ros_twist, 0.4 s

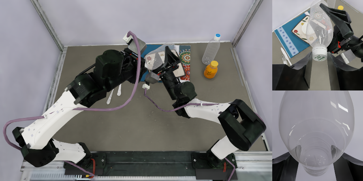R 372 -63 347, 75 46 48, -17 -57 80, 61. L 267 20 398, 73 -61 -31, -65 -76 -3, 29. Camera -162 10 959, 50 5 -86, 1 -100 -5

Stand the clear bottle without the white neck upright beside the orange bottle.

right_twist: {linear: {x: -0.001, y: -0.001, z: 0.001}, angular: {x: 0.00, y: 0.00, z: 0.00}}
right_gripper: {position: 0.055}
left_twist: {linear: {x: -0.018, y: 0.015, z: 0.008}, angular: {x: 0.10, y: -0.07, z: -0.07}}
left_gripper: {position: 0.018}
